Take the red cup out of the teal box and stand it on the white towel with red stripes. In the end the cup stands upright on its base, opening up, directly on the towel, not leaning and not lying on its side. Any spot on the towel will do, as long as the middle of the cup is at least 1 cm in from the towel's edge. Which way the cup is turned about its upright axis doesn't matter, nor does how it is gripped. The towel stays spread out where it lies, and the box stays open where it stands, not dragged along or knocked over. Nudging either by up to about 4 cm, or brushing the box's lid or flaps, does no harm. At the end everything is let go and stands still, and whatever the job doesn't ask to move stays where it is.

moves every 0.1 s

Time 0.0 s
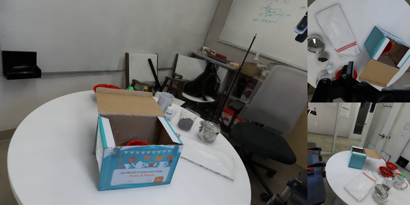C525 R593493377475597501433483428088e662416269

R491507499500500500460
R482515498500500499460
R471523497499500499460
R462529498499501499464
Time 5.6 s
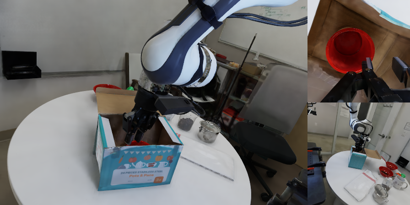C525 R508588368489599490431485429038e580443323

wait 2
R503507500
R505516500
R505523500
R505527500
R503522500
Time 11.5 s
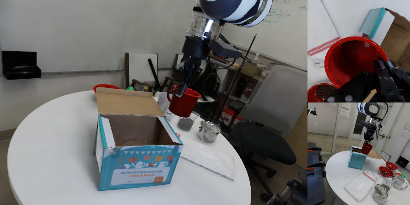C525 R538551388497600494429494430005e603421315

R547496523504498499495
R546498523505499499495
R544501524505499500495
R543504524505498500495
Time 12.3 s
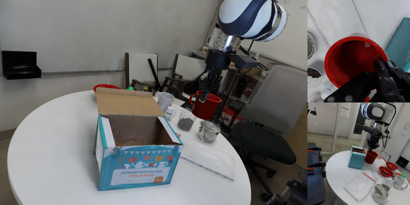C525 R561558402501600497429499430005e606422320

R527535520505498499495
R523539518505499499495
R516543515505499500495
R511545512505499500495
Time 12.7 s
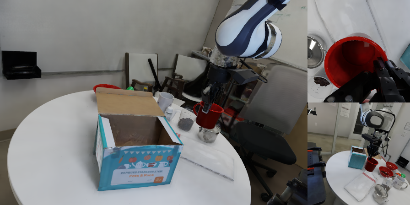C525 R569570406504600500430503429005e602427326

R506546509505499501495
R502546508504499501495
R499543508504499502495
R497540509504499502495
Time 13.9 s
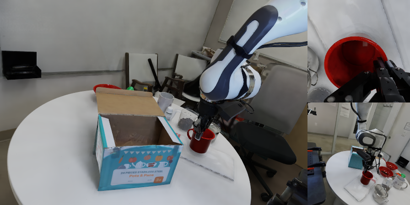C525 R572599407507600502430506429005e593444339

R493507506503500504495
R494505507503500503495
R494505506503500503495
R494505506503500503495
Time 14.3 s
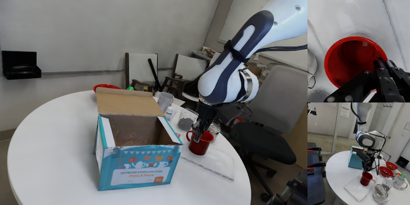C525 R572601407507600502430506429005e592446340

R493503505503500504495
R494503505502500504495
R494503504502500504495
R494503504502500503495
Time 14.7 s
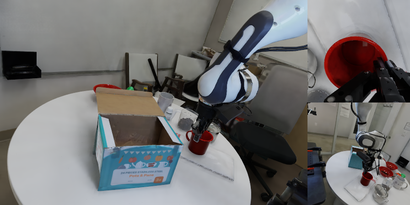C525 R572601408507600502430506429005e592447340

R494503504502500503495
R495503504502500503495
R495503503502500503495
R497503501
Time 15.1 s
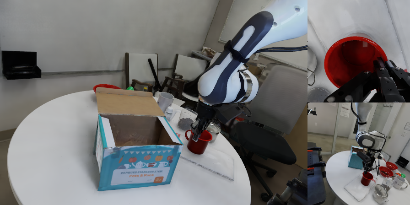C525 R571601409505600504430506429005e593447341

R498503500
R498502500
R498502500
R498502499501499501514
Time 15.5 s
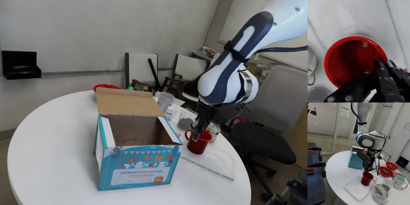C525 R571601409505600504430506429005e593447341

R498502499501499501514
R499502499501500501514
hold
R500497502
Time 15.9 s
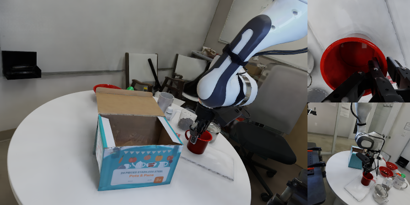C525 R571603408504600504430506429020e592448342

R500495502
R500495501
R500495500
R500496499
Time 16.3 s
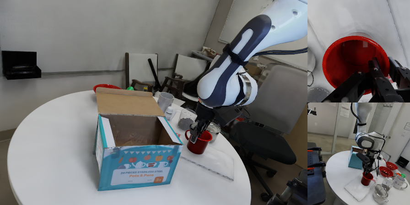C525 R571603409504600505430506429020e593448342

R500496498
R500496498
R500485498499500500540
R501474497499500500540
R502454496499500499540
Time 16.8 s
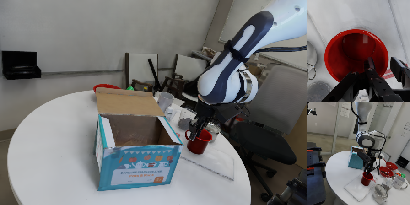C525 R570599411503600506430506429037e594445341

R504437493498500499540
R506431491498499498540
R507432489498499497537
R508453487498499497528
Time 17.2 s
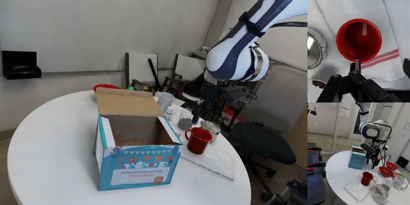C525 R568581412501600506430505429073e598435334

R509474487498500497519
R510492488498501496510
R510501490498500495500
R509504492498500495500
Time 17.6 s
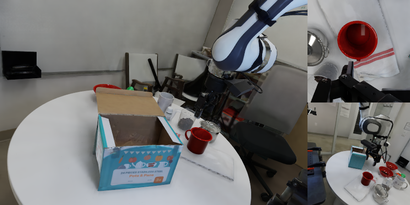C525 R569577410501600505430504428087e601431331

R507502494499500496500
R505501496499501497500
R503500498
hold
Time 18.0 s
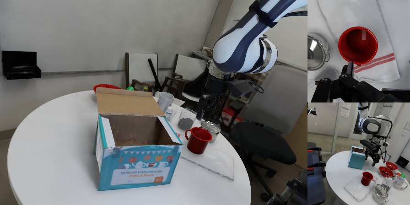C525 R571577408504600504430505428087e600431330

hold
hold
hold
hold
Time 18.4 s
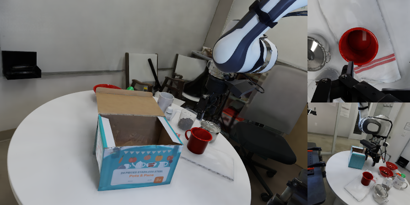C525 R571577408504600504430506429087e600431330

hold
hold
hold
hold
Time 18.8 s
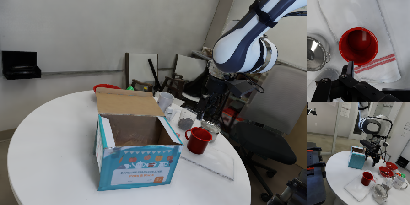C525 R571577408504600504430506429087e600431330

hold
hold
hold
hold
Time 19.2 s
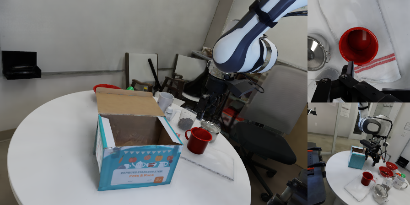C525 R571577409504600504430506429087e600431330

hold
hold
hold
hold
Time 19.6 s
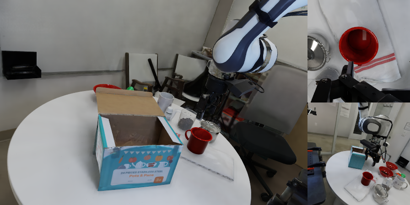C525 R571577409504600504430506429087e600431330

done
